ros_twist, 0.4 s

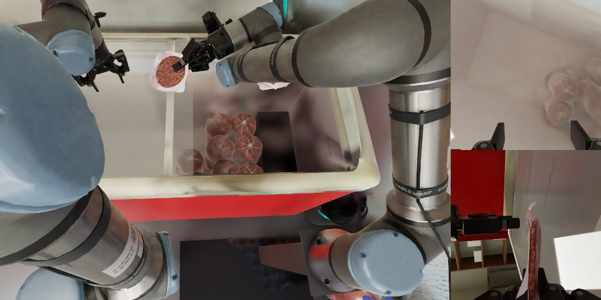R 561 85 79, -33 90 -28, 9 -27 -96, 12. L 528 284 58, -1 1 -100, 35 -94 -1, 70. Camera 56 41 722, 35 -10 -93, -10 -99 7

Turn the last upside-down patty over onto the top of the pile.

right_twist: {linear: {x: 0.002, y: -0.001, z: 0.007}, angular: {x: 0.02, y: 0.00, z: -0.02}}
right_gripper: {position: 0.012}
left_twist: {linear: {x: 0.006, y: 0.025, z: 0.017}, angular: {x: 0.00, y: 0.00, z: 0.00}}
left_gripper: {position: 0.070}
